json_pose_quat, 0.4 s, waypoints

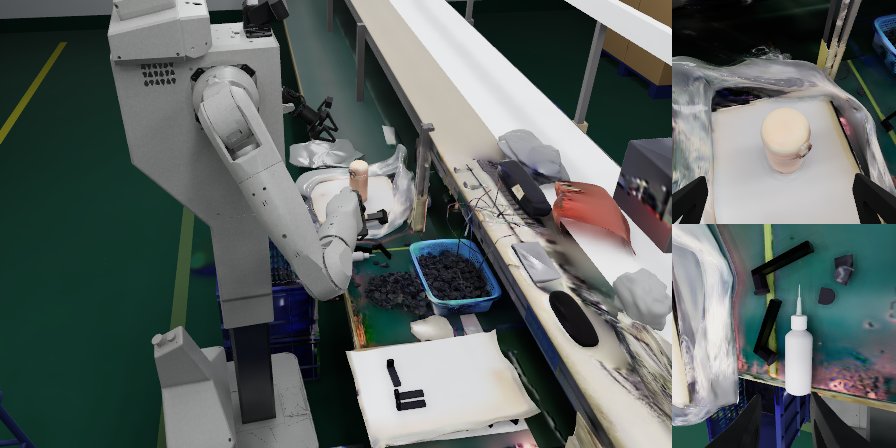R 392 84 133, 26 38 -89, -11 -90 -42, 30. L 397 465 315, 76 -27 -60, -34 -94 -1, 89. Base. Head -5 64. Camera -67 -1538 1329, 19 80 -56, 97 -23 0
{"right": {"position": [0.392, 0.084, 0.133], "rotation": [0.208, -0.968, 0.080, -0.118], "gripper": 0.030}, "left": {"position": [0.397, 0.465, 0.315], "rotation": [0.073, 0.879, -0.159, 0.443], "gripper": 0.089}, "base": [0.000, 0.000, 0.000], "head": [-0.091, 1.123]}

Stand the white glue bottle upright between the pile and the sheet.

{"right": {"position": [0.395, 0.093, 0.063], "rotation": [0.184, -0.978, 0.067, -0.073], "gripper": 0.042}, "left": {"rotation": [0.070, 0.879, -0.159, 0.445], "gripper": 0.090}}
